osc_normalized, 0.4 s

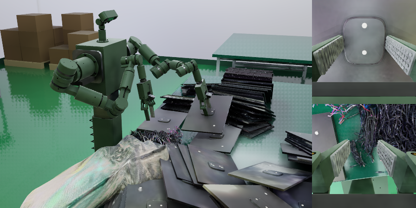R 316 -48 153, 20 -3 -98, -14 -99 0, 47. L 607 213 133, 23 31 -92, -2 -95 -32, 71. Camera 944 -1676 871, -32 88 -34, 94 34 0

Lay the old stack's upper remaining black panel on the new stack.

[0.000, 0.000, 0.000, 0.000, 0.000, 0.000, -0.17, -0.072, -0.033, -0.055, -0.015, -0.004, 0.000, -0.30]
